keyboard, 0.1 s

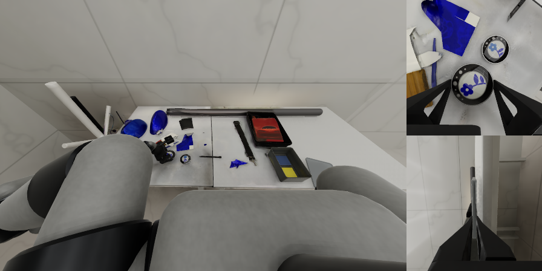R 653 631 184, 34 0 94, -2 100 0, 7. L -221 597 407, 38 88 28, 58 0 -82, 83. Base. Camera 650, 0 72 69, 100 0 0

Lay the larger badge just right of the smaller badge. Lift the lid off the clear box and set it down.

R> f4 x7 L> x10
